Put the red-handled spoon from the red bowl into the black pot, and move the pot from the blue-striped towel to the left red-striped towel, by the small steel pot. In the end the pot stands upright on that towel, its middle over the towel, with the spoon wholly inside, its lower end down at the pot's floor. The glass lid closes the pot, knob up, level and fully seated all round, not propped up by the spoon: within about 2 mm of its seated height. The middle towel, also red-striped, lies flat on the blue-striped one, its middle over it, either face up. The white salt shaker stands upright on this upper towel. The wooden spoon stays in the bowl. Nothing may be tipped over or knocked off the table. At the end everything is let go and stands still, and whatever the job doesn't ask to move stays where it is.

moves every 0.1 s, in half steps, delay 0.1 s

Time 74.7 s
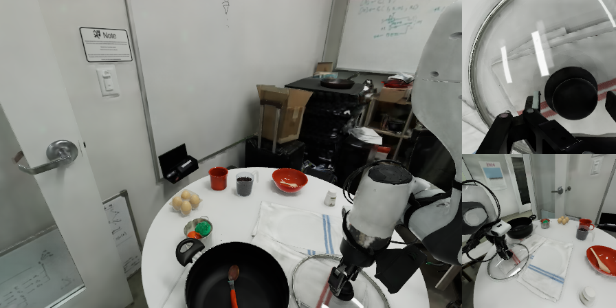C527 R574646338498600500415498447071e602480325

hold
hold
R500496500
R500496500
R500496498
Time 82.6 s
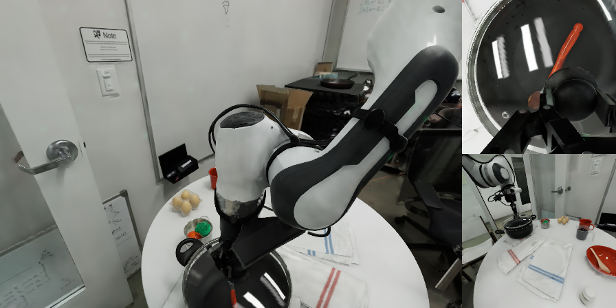C527 R505617329501600500416501446046e598481319

R495524503
R493520503
R491516502
R492512500
R492510500
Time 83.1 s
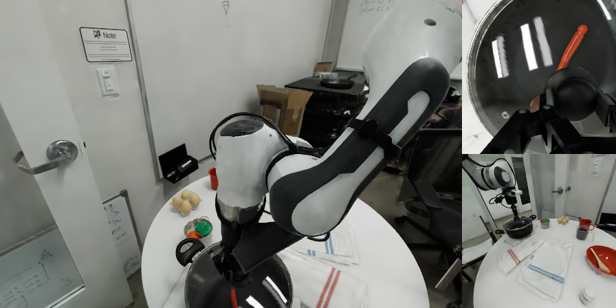C527 R505620329502600499416501446046e598484319

R492510500
R492512500
R492510500
R492510500
R492510500
R492510500
R492510500
R494510501
R496506501
hold
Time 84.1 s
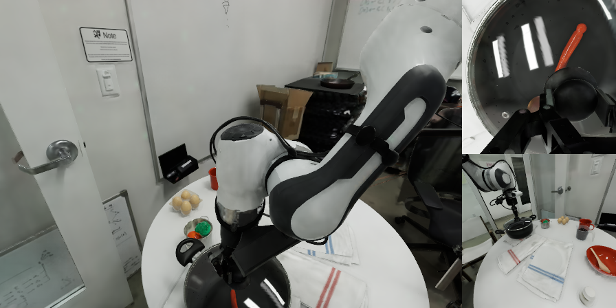C527 R505622329501600499416500446046e597485319

R498496502
hold
hold
hold
R500498500500502500516
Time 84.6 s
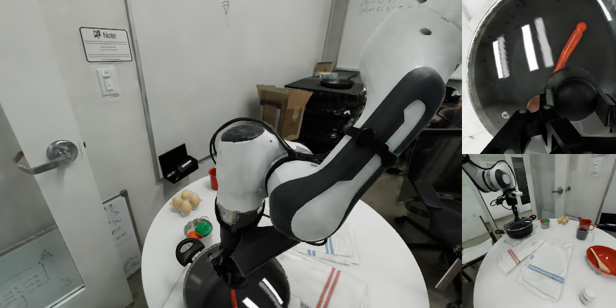C527 R504622329500600500416500446046e597485319

R500498500500502500516
R500498500500502500516
R502500498500502498510
R511504496
R513506494
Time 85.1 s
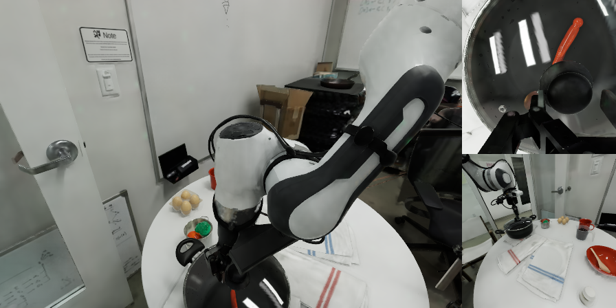C527 R503621330499600500416499446062e597485319

R513506496
R513506496
R513506498
R509504498
R506502499
R502472500
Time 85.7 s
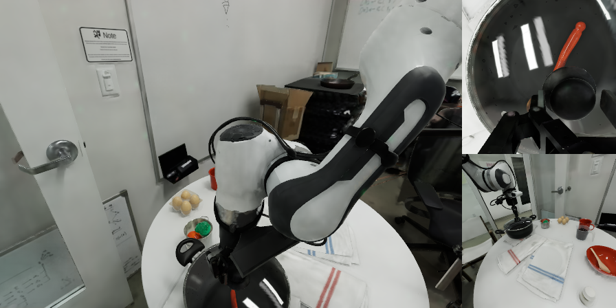C527 R504622329500600500415500447062e597485319

R502444502
R514416511
R532394516500498500500
R556416527498490500500
R577444535496482499500
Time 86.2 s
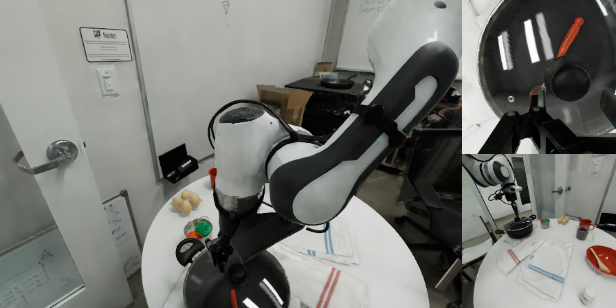C527 R504613331500600502415501447062e600479320

R588480539496478499495
R588506541496476501495
R580520538495476503495
R573524536497476506500
R569522535497476506500
